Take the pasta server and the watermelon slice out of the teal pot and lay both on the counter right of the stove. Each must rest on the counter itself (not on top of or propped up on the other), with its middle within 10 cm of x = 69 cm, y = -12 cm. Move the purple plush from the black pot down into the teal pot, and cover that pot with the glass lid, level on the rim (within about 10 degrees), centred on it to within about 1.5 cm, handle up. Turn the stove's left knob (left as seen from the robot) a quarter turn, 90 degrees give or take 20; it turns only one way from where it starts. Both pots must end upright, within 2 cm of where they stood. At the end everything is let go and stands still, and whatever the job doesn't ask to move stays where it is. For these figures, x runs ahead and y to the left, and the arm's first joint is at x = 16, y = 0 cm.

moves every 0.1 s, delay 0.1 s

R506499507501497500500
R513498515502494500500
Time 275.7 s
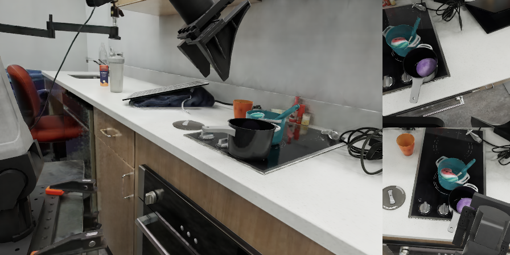C516 R512510368567571523535498406074

R530498535505486500500
R545503553507478502500
R555514569508471503494
R555520578509467503494
R550524583510464501487
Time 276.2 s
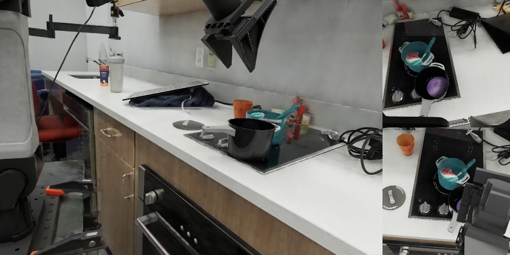C516 R529508384562567542552505415065

R547524584512462499492
R542530584513462498484
R537536583513461498494
R527540573512464498489
R519541564511467498500
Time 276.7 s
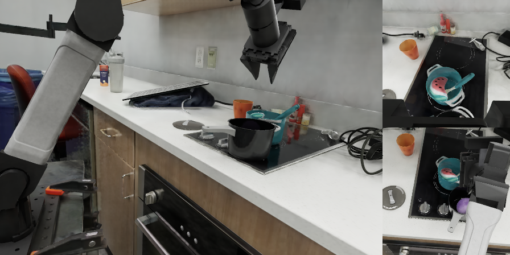C516 R549516413541555573582512444044

R508535546509475499500
R503527535507480499500
R499519522505487500500
R499514515503491500500
R499516510501494501500
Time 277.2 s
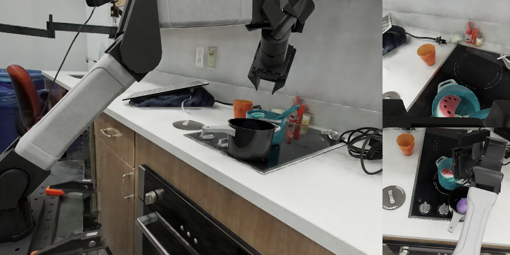C516 R552521423527547584592514463040

R499518508500495502500
R499519508500496502500
R499519508499496503500
R499519506499497503500
R499519504498498504500
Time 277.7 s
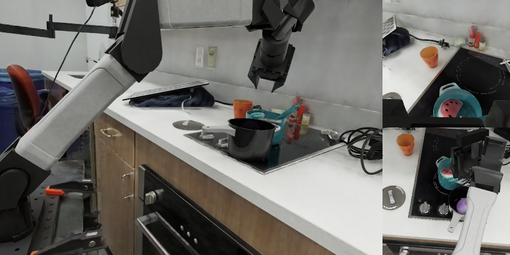C516 R552522425524546585593513466040

R498513501499499503500
R498506499
R498503498
R498501498
R499500498
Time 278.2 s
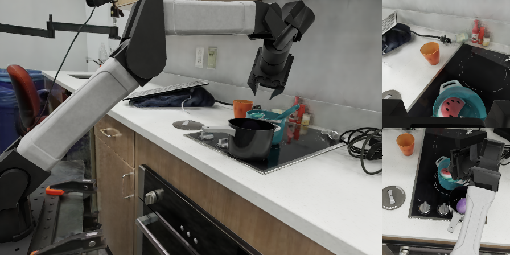C516 R551526426522548585593516467040

R499497499
R500493499
R501492499
R501492499
R500492499
R500492499
R499498502500500499500
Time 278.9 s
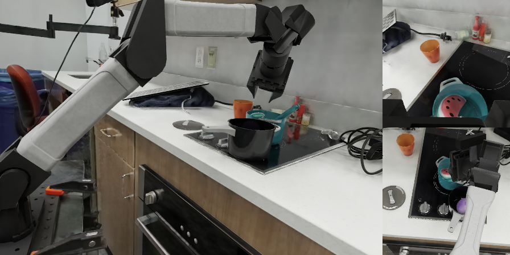C516 R551528426521548585593517467040

R498504504499500501500
R498512506498499502500
R498520508497499503500
R499525507497499504500
R501529505496500505500
R502529503496500505500
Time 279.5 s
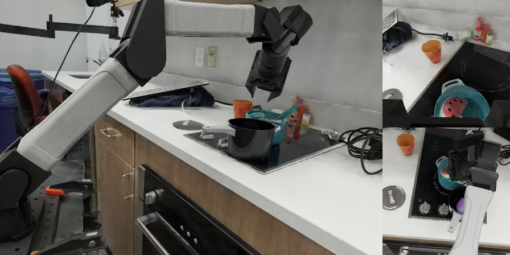C516 R550528427520548585593516468040

R503529502496501505500
R503528502496501505500
R503528502497500505500
R503528502497501505500
R503528502497501505500
R502526502497500504500
R501519501497500503500
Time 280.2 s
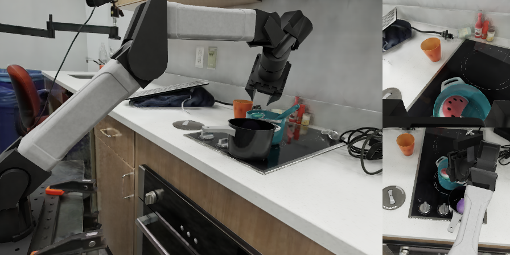C516 R551532428519550584593519468040

R501509501
hold
R500495499
R500493498
R500493498
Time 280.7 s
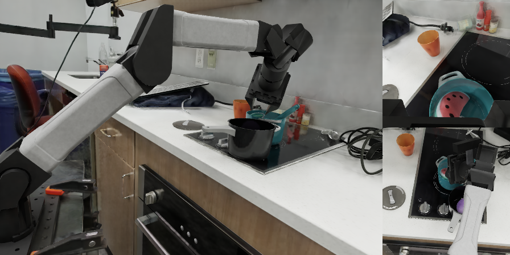C516 R551537428518552584593520468040

R500493498
R499493499
R499496499
R499499499
R499499499
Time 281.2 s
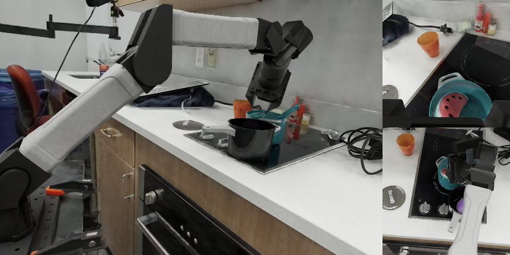C516 R551535428518552584593519468040

R499498499
R500498499
R500498500
R500498500
R500498500
R500498500
R500498500
R500498500
R500502500500501501500
R501506500
R501510500499501502500
R501515501499501503500
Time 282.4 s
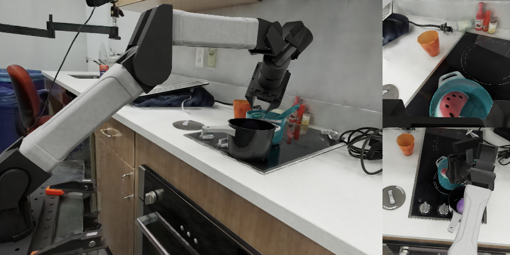C516 R551536428518552583593520468040

R502517501499501503500
R502521501498501504500
R502520501498500504500
R502520501498500504500
R501519501499500504500
R501518501499500504500
R500517501499500504500
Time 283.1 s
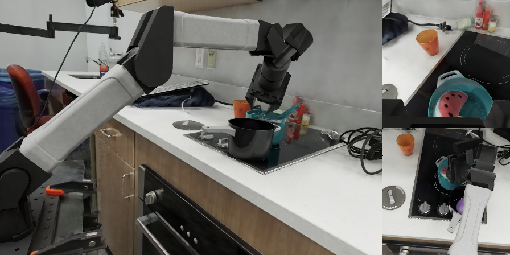C516 R551537428518553583592520467040

R500517501499500504500
R500514501499500503500
R500508500
R499502500
hold
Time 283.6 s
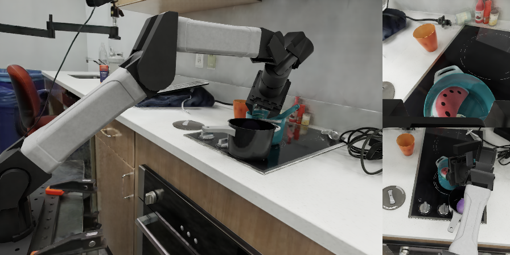C516 R552541428517554582592522467040

hold
hold
hold
R499498500500500500495
R499498500500500500495
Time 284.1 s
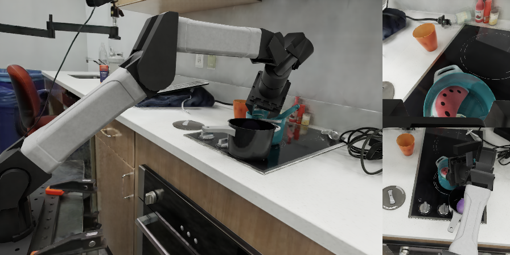C516 R552541428517554582592522467037

R499498500500500500495
R499497500500500500495
R499497500500500500495
R499497500500500500495
R499497500500500500495
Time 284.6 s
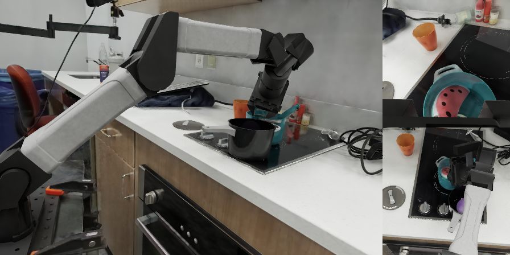C516 R552542428516555582592522467029

R499497500500500500495
R499497500500500500495
R499497500500500500509
R500497500
R500497500
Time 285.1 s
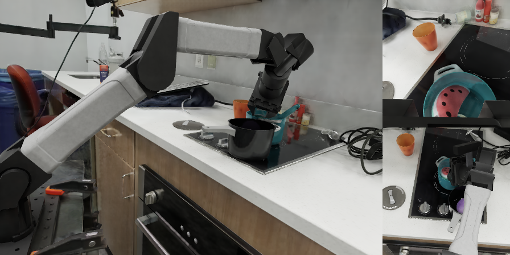C516 R551542428516555582592522467028

R500497500
R500497500
R501497501
R501497501
R502498501
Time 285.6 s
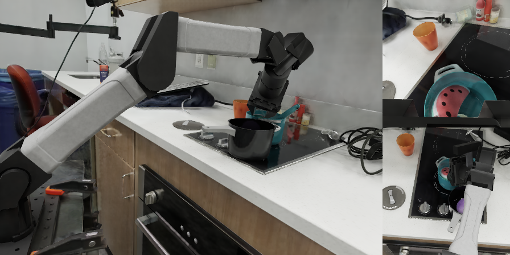C516 R551541428516555582592523467028

hold
hold
R501493500501500498500
R502485499502500497500
R502467497503500493500
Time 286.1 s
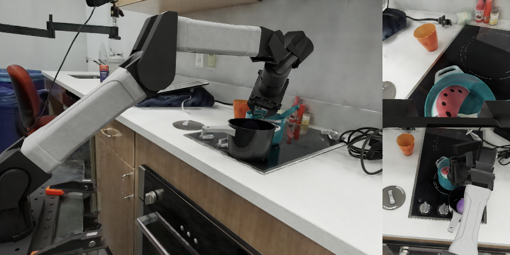C516 R551541428516555582592522467028

R501449495505500490500
R500428489507501486500
R498411483509503484500
R510401468513511481500
R526398454517519479500
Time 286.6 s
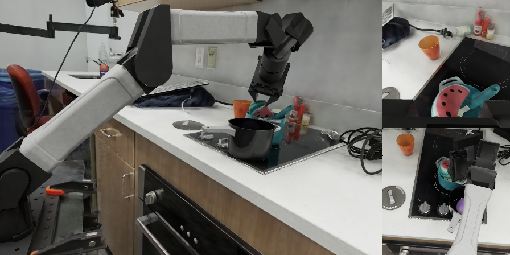C516 R551525427522548585593515467028

R540417440520526481500
R551439435521530483500
R553478436520530489500
R552502440520529492500
R544519439520528495500
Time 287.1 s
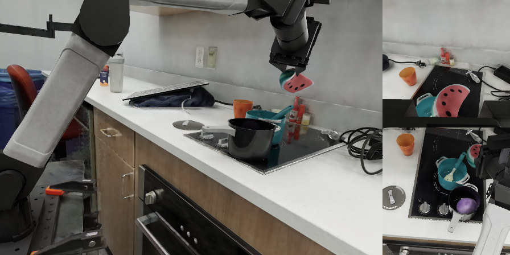C516 R565512404554528579579515441028

R537523436521528494500
R524516431522527492500
R515506429523527489500
R502497429523526486500
R493493430523526484500
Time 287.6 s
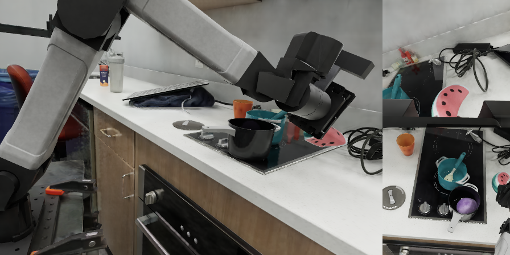C516 R572539378576522561552536423028

R488492443520522486500
R487492454517518487500
R494493472512512490500
R499499484507507493500
R502502491504504495500
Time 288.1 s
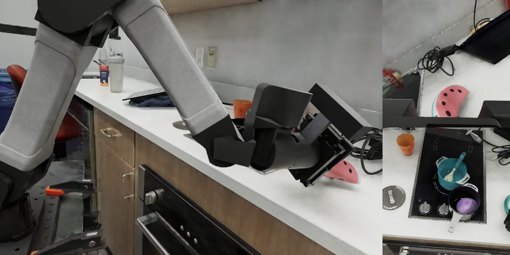C516 R568547364587510547537548421028

R501512492503504498500
R500516492502503500500
R499514492501503501500
R498509492501503500500
R498506492501503499500
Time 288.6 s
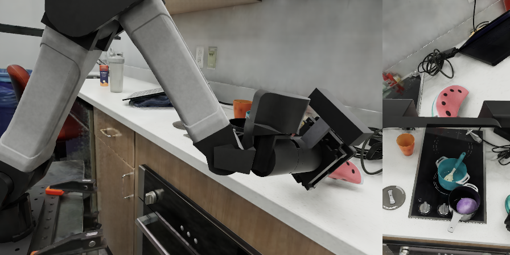C516 R569548364588509547537549421028

R498506492501503499528
R498506492501503499528
R498507492501503500517
R499507493
R499504496
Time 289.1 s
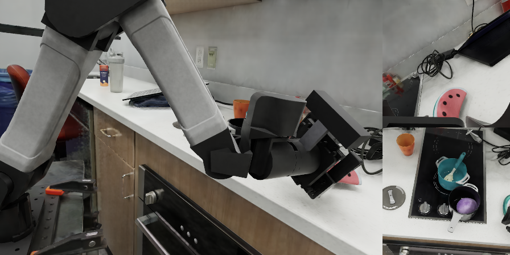C516 R568550362589508545536550421055

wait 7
R499489501499500498500
R499479501499500495500
R498457501499500491500
R497434502499500486500
R506413515499500484500
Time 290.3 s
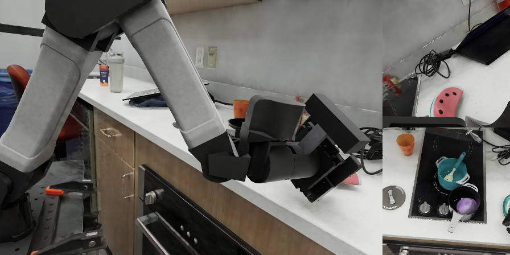C516 R568547362589506544536549421055

R516403527498501484500
R532418547498503492500
R540439566497504500500
R537466577494505509495
R535495578491508516495
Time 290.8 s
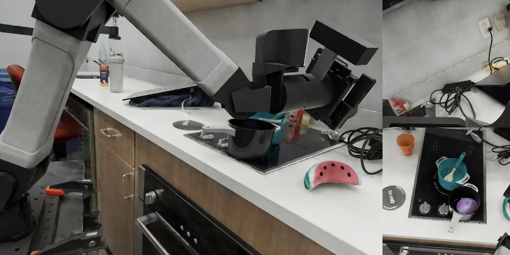C516 R579512381589488544544542421053

R526525576487510523495
R517539574484511525495
R500538572481510524495
R488529571479510521496
R476520560478509517495
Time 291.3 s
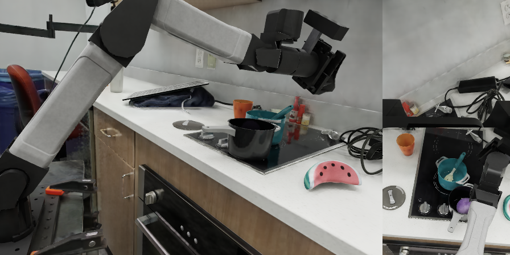C516 R585514417592510538531541414042

R469516551478508514495
R472518529480507511500
R479519513483507509500
R488521499486505508500
R497518491489504506500
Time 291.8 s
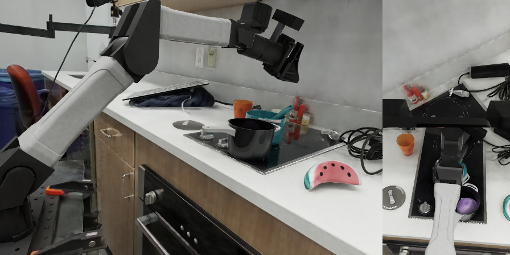C516 R575513436592522533525531408036

R499513491491503504500
R499507494493501503500
R499503495494500502500
R499501497495500501500
R499502497496500501500
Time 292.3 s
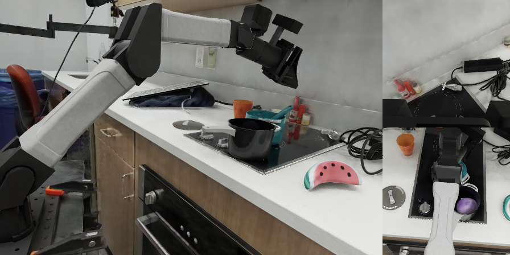C516 R575516434592527528521526406036

R499503498
R499504500
R500503500
hold
R500498501
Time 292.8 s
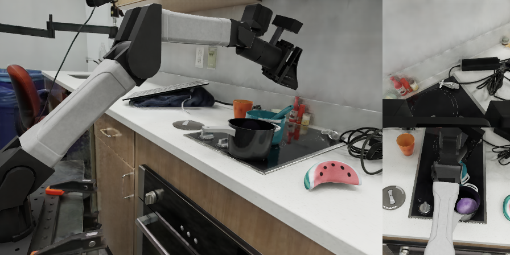C516 R575518433592529527521523405036

R500496501
R500496501
R500497501
R500498501
R500498501
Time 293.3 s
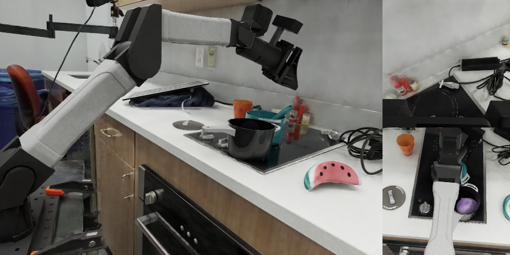C516 R575518433592529527521523405036

R500498501
R500498501
R502506500500500501500
R503515499499501502500
R505528499498501504500
R506540500497501506500
R507547500496501507500
R507550500496501507500
R505541499496501506500
R504532498497501505500
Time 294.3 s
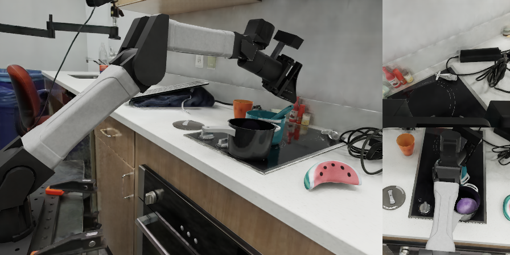C516 R576530434590536526519520404036

R503521497499501503500
R502514497
R502510496
R502509496
R501509497
R501509497
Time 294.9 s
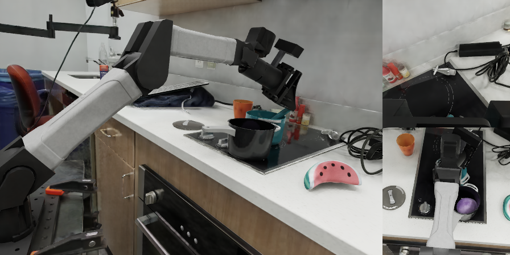C516 R577534434589538525519519404036

R501506498
hold
R501495502
R501495502
R500496502
